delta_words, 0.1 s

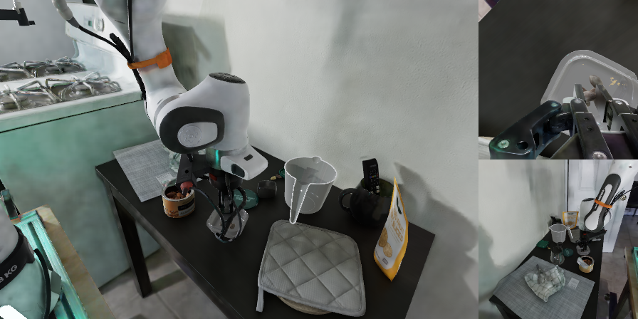R -17 468 458, 0 100 -2, -8 2 100, 19. Camera 502, 2 54 84, 100 -4 0

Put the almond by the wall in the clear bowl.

R right 11 up 1 away 7 tipaway 1 close 16
